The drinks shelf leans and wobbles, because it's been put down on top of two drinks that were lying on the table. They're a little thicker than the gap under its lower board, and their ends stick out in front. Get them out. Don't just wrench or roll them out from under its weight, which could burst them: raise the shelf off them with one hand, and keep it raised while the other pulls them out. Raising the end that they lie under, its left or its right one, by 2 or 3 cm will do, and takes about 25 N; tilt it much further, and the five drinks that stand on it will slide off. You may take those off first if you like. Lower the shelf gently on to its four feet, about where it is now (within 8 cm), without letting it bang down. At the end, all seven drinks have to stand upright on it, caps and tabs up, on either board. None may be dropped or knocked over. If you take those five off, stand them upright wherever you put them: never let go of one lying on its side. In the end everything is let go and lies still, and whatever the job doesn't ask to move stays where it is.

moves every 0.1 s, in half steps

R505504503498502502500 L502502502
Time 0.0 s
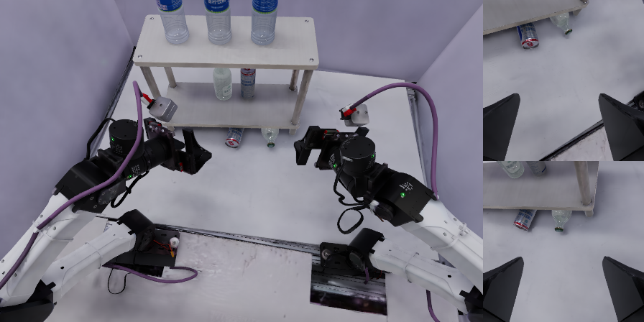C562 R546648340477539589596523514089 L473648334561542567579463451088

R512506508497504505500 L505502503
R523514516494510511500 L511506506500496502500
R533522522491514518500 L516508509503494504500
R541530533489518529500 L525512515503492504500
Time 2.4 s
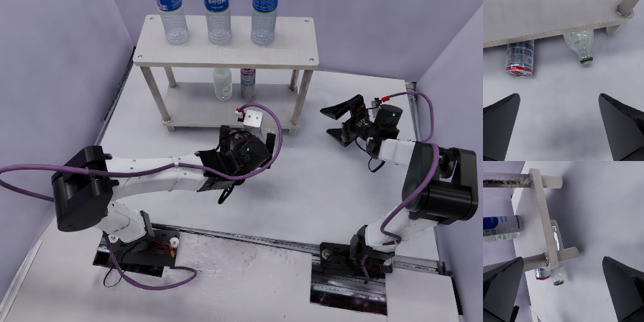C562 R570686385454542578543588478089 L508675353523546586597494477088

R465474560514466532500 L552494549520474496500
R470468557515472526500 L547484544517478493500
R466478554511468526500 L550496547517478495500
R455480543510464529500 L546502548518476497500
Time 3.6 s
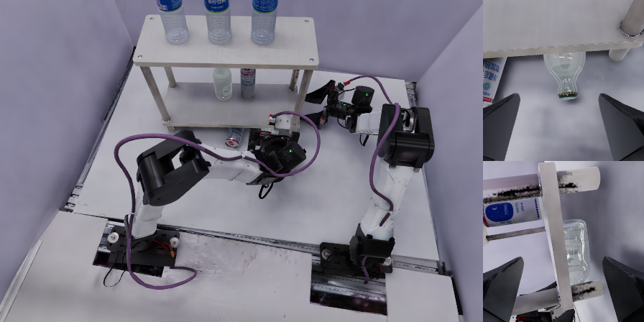C562 R552692402416522550518597487089 L524692368504538592600505494088

R457482508505478507500 L509482535511488492500
R461484508505482507500 L508482531511488494500
R466488503503484506500 L508482529509490494500
R467492500501486506500 L507482527509490494500
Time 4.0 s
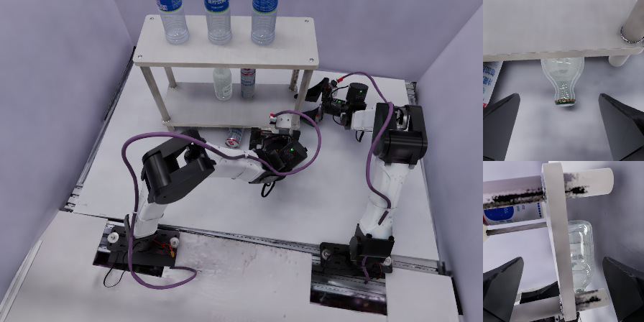C562 R548691404414521546517598488089 L525693369502537593600504496088

R468488502503486504500 L505482526509490494500
R468486504505486503500 L505482526509492494500
R470486502505488503500 L503482526509492494500
R476488501505490503500 L503480524509492496500
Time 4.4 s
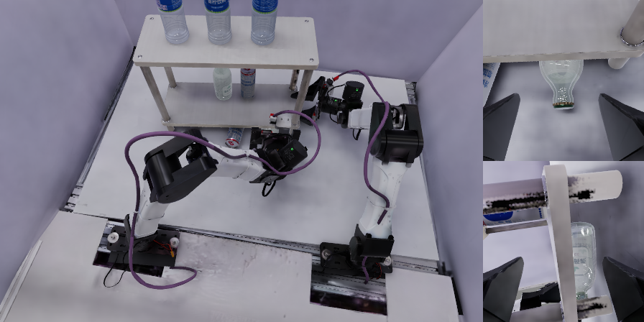C562 R545692404412520543517598489089 L525694371502537593600503496088

R483490497503490504500 L502480522507492497500
R487490498503492504500 L501480518508492498500
R488488500505492503500 L501480518508492498500
R488486500504492501500 L501478518507492497500
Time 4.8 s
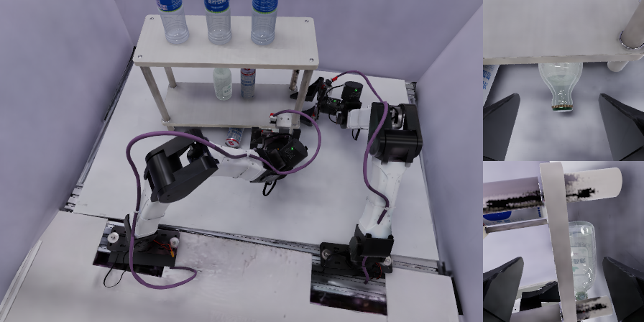C562 R545692404412520542516598488089 L526693371502536593600503497088

R488486500504494501500 L499482516506494499500
R490490500504494501500 L498488511504496499500
R495496497 L497494505
hold
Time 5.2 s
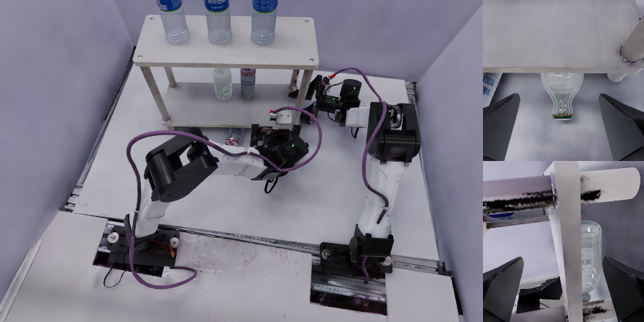C562 R543690404410518540516598491089 L525691373499534594600502500088

hold
hold
hold
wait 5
R502508502500502500474
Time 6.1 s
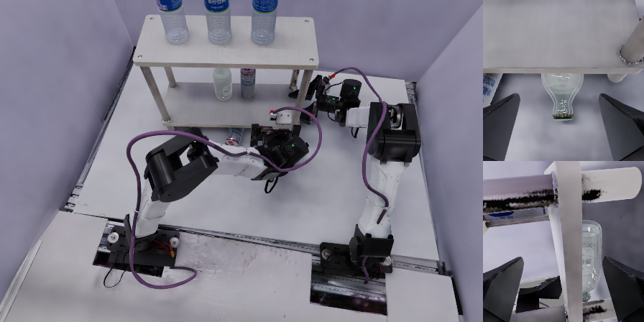C562 R543690404410518539516598491085 L525691373499534594600502500088

R502512502498502500474
R502510502500502500461
R502506502500502500479
R502496502500502500469
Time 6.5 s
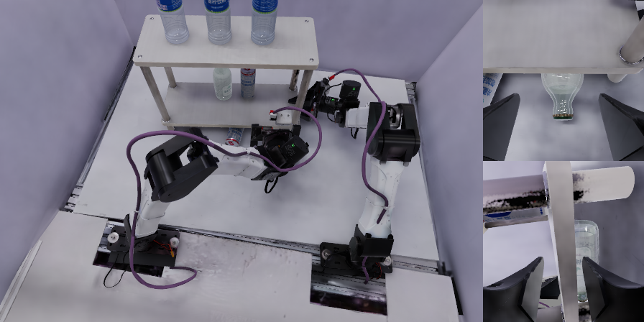C562 R543691404410518539516598490040 L525691373499534594600502500088

R502490502502502500483
R502484502502502500472
R502478502502502500483
R500470502502502500478
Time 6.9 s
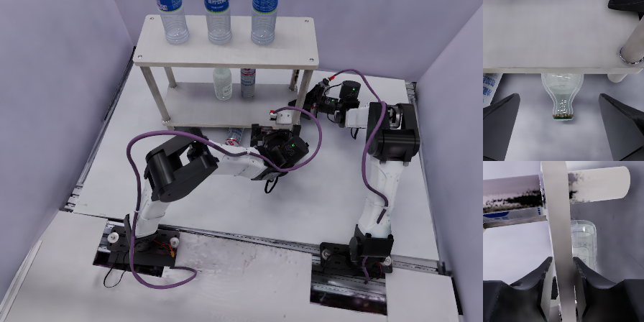C562 R543692404410519539516598490021 L525691373499534594600502500088

R500464502500502502481
R500464502500502502481
R500464502500502502481
R500464502
R500464502
R500464502
R500466502
R500466502
R500466502
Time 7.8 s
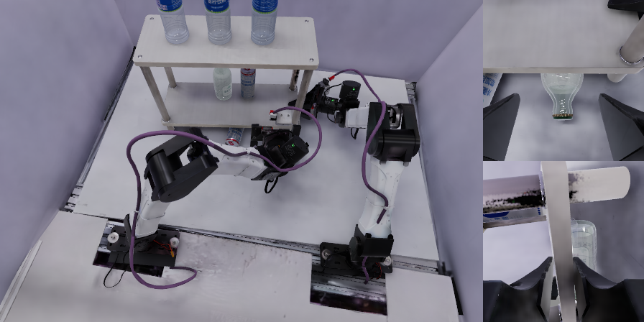C562 R543692404410519539517598490021 L526691373500534594600502500088

R500468502
R500468502
R500468502
R501468504
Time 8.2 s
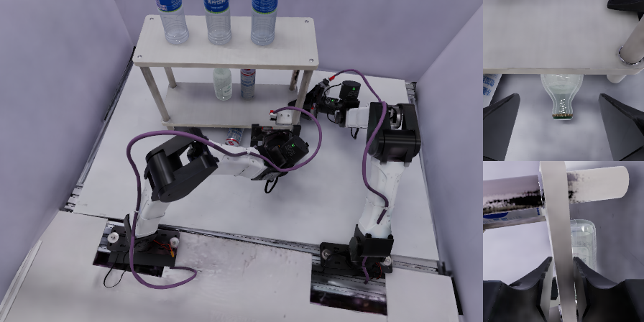C562 R543692403411520540518598489021 L526691373500534594600502500088

R501470504
R499470506
R499470506
R499470504
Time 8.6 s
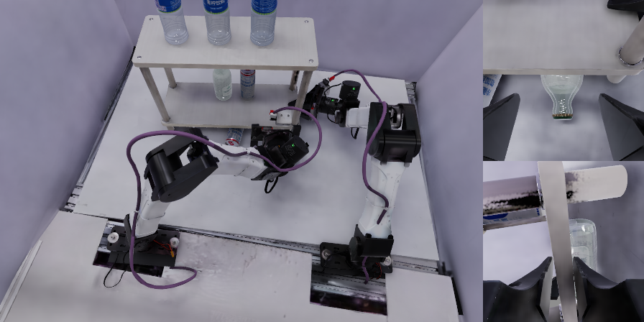C562 R543692403411521540518598489022 L526691373500534594600502500088

R499472506
R499472506507498503490
R499474504507498503490
R499476504508498500490
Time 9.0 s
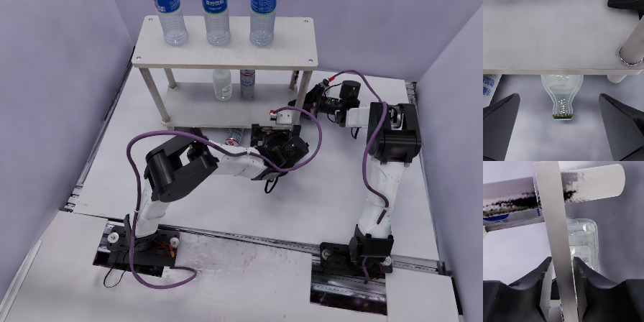C562 R543691403411521540517598487022 L526691373500534594600502500088

R499476504508498500490
R499478504508498500490
R499482504510498500490
R499486504510496500490
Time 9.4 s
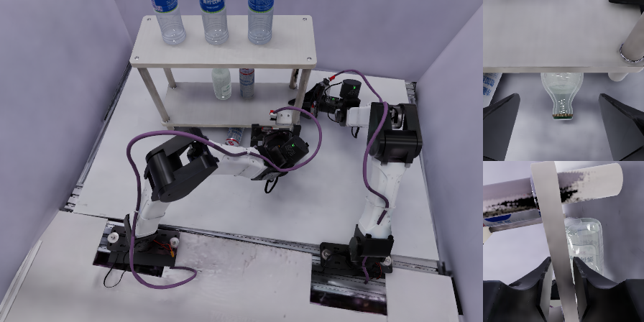C562 R543690403411521540516598485022 L526691373500534594600502500088

R499488504512496500490
R501490504512496500490
R501490504512496500490
R499490504512496500490
R499490504512496500490
R501490504512496500490
R501490504512496500490
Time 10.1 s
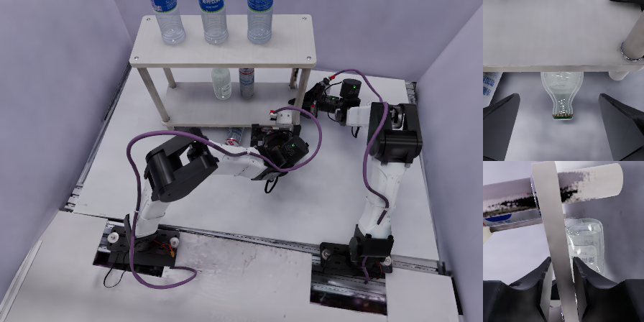C562 R543690404411520540516598485021 L526691373500534594600502500088

R500492502510496498490
R500496500508496498490
R499500496506496499490
R499504494
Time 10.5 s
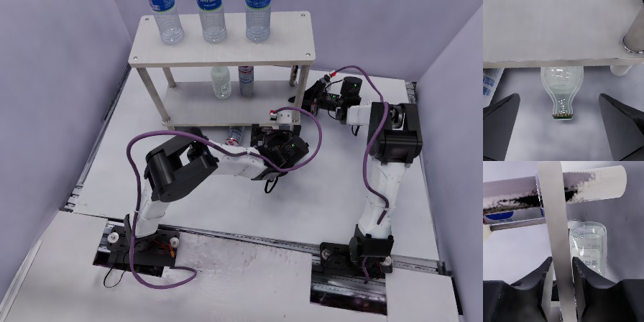C562 R543688405411519541516598489020 L526691373500534594600502500088

R498506492
R498506492
R498504492 L501508504
R498504492 L500518510
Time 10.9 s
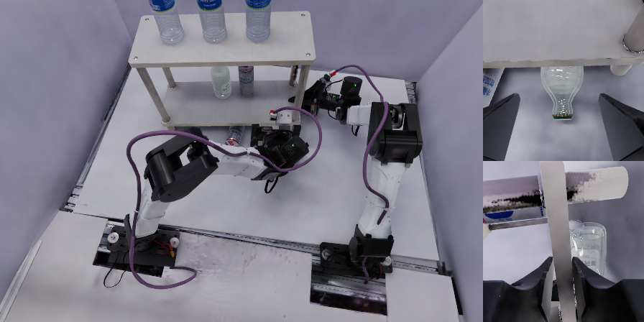C562 R543688405411519541517598491020 L526691373500534594600501500088

R498502492 L503536524
R498500492 L501556538500498502500
R498498492 L498568553
R498498492 L500562565
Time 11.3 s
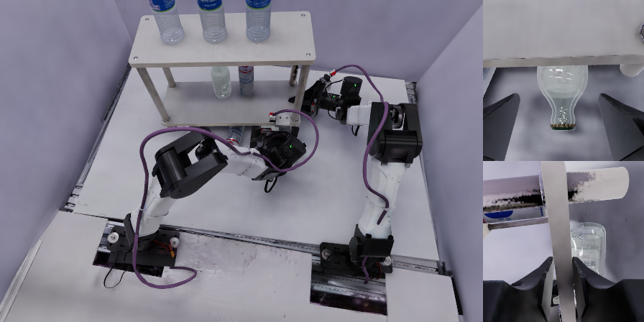C562 R543688405411519541517598491020 L525700377498534594600504501088

R498498492 L507534560
R498498492 L516510552503500493500
R498498492 L517496533503502493493
R498498492 L512496522503502495493
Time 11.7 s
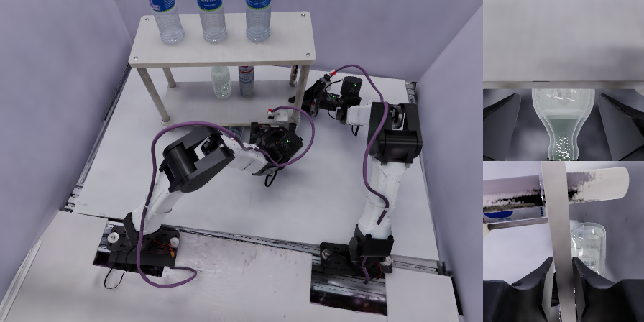C562 R543688405411519541517598491020 L525703383498534594600503501085

R498498492 L509498515502500498488
R499498494 L507500515502500498493
R499498494 L505502513502500498488
R499498494 L505502513500500498492
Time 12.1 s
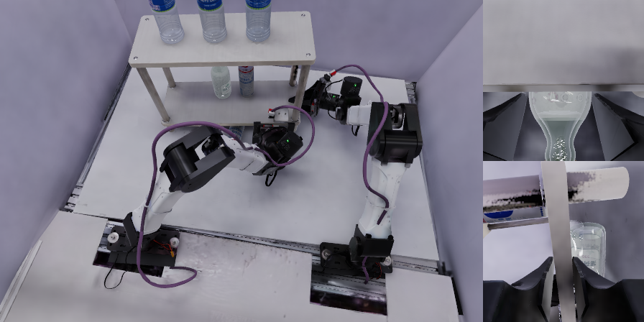C562 R543688405411519541517598492020 L526703384499534594600502501071

R499498494 L502500512500500498462
R499498494 L504498509500498498467
R499498494 L501498504500500500476
R499498494 L500498502500498500480
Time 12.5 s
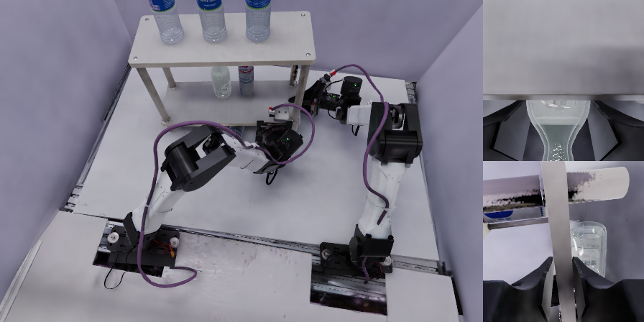C562 R543688405411519541517598492020 L526703385499534594600502500057

R499500494 L498498500500498500479
R499500494 L498498500502498500479
R499500494 L499498494
R499500494 L497498486
R499500494 L498498470500506500490
R499500494 L497498454500512500490
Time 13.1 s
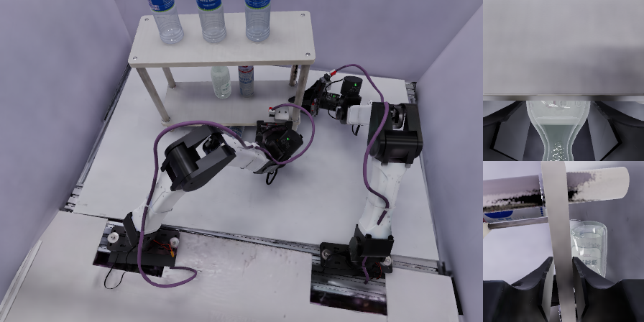C562 R543688405411519541517598491020 L526703385499534594600501500057

R499500496 L493498434500520500490
R499500496 L494498416500530502490
R499500496 L499498402499540504490
R499500496 L505496401499548504490
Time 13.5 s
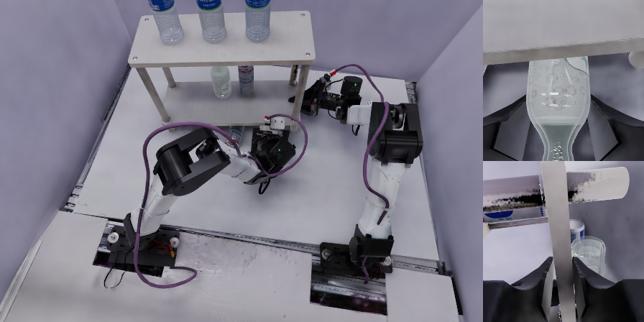C562 R543688405411519541517598491020 L524703378507533594600501493057

R499500496 L510496402498554502490
R499500496 L512496404498558500490
R499502496 L512496404498560500490
R499502496 L514498402498562500490
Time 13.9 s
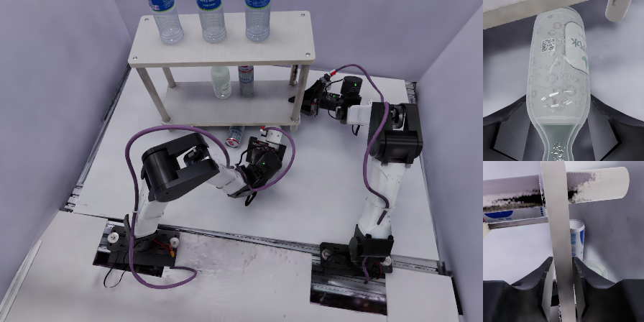C562 R543688405411519541517598491020 L523703365529534590595501469057

R499500496 L514498404500562500490
R499502496 L516498403500562500490
R499500496 L515498411500556500490
R499500496 L514498416498554500490
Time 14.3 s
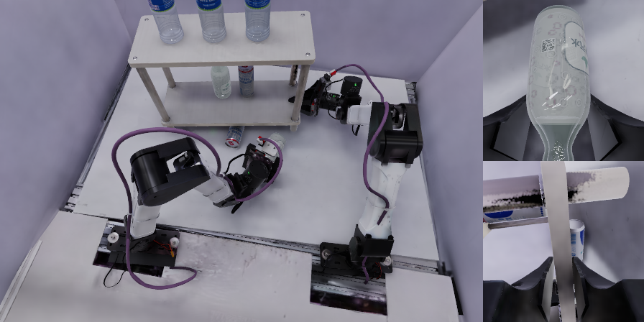C562 R543688405411519541517598491020 L523703357546533582587501451057

R499500496 L513498428498544500490
R499500496 L510500437498536500490
R499500496 L510500459498516500490
R499500496 L508498476498498500490
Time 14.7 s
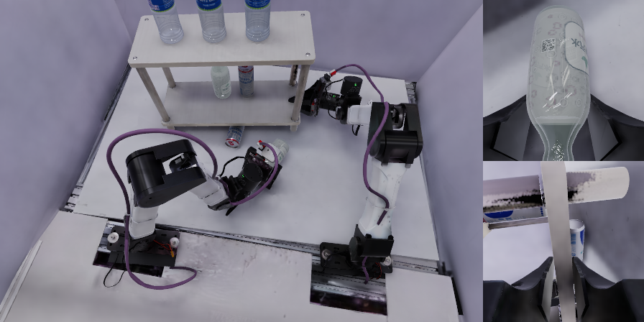C562 R543688405411519541517598491020 L524703352555533576581502441057

R499500496 L506498480498496498532
R499500496 L507498482498498498532
R499500496 L505498483498500498529
R499502496 L502498487
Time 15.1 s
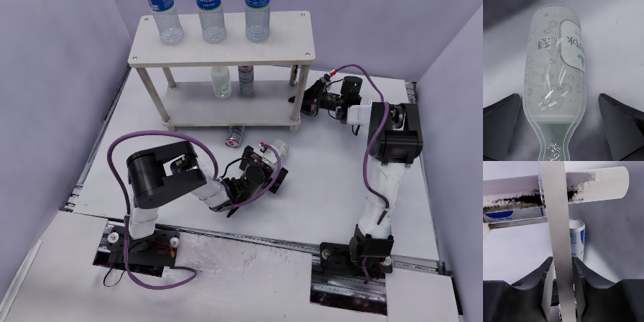C562 R543688405411519540517598491020 L525704351554534577581503442088

R499502496 L502498489
R499502496 L504496489
L504496491
L503482493
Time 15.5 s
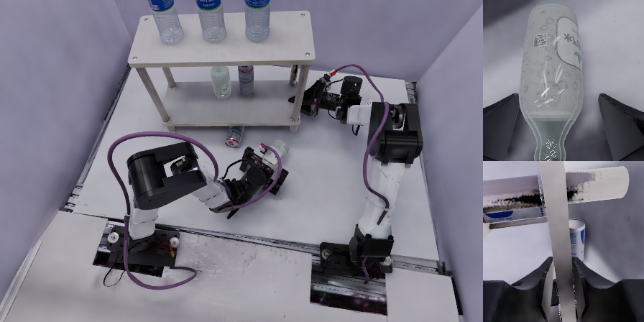C562 R543687405411519540517598491020 L525704350554534577581502442088

L501466496
L498438498
L496410503500498498500
L497414505
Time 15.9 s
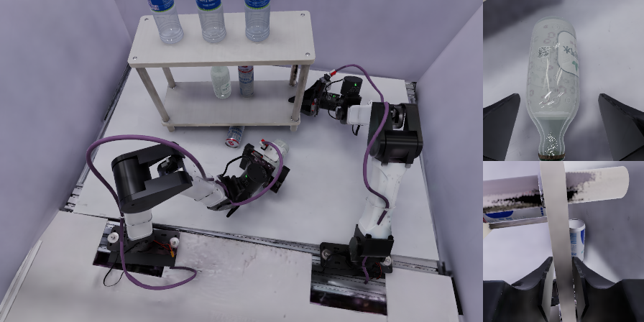C562 R543687404411519540517598491020 L525695350554534577581501442088

L478422512498492500500
L454442517493486505500
L448460516492486510500
L432468529491480508500
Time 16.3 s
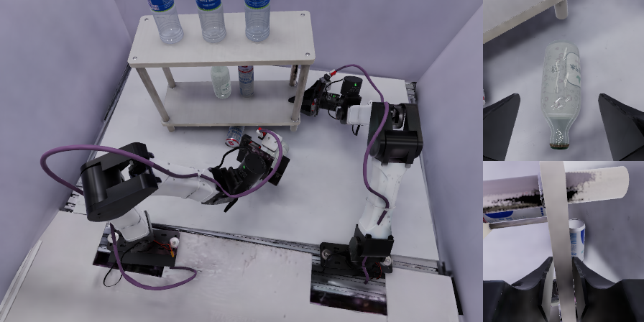C562 R543687404411519540517598491020 L523686350552535578583500444088

L420482540491474508500
L407496545489472508500
L401510548489470508500
L401520546489470508500
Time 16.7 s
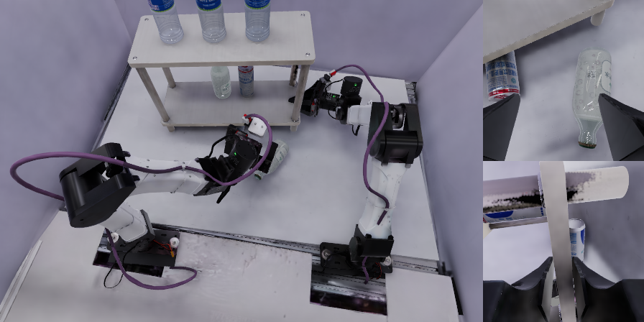C562 R543688404411519540517598491020 L513681357542538583589499455088

L402530543489472508500
L420536528490480510500
L431544522489482508500
L445542519491486508500
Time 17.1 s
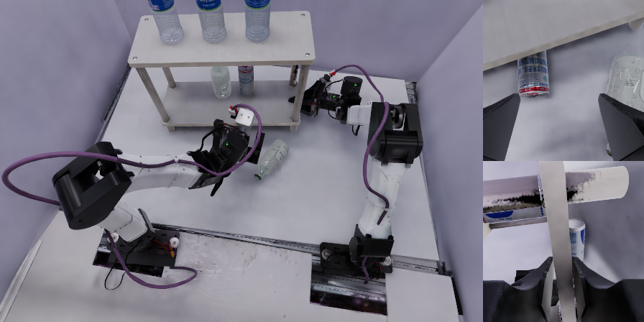C562 R543688404411519540517598491020 L502683363531541586594499466088

L449544520491486506500
L451546520491488508500
L458548512491490508500
L465548507491494508500
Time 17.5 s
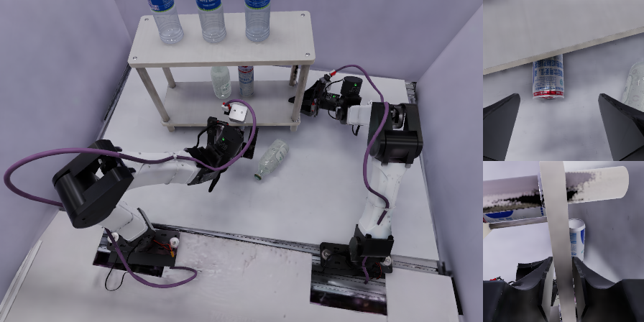C562 R543688404411519540517598491020 L497685367524543587596499473088

L470546504493494505500
L473544505493496505500
L475546507493496505500
L477544508495496505500
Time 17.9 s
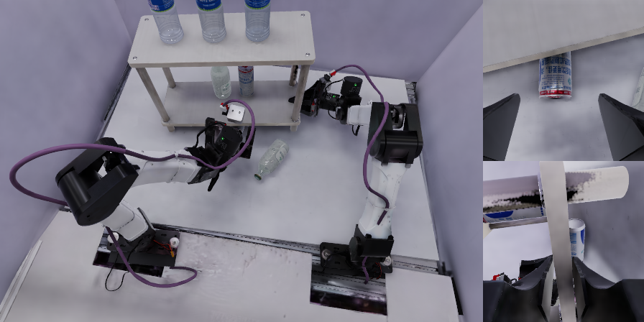C562 R543688404411519540517598491020 L495687368522545587597500475088

L481540508494496503500
L484532503
L486526501
L488522500
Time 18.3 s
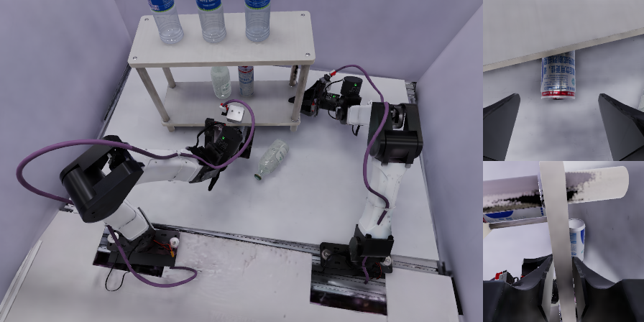C562 R543688404411519540517598491020 L494690369520546587597501477088

L488522500
L487522498
L489522498
L493516497
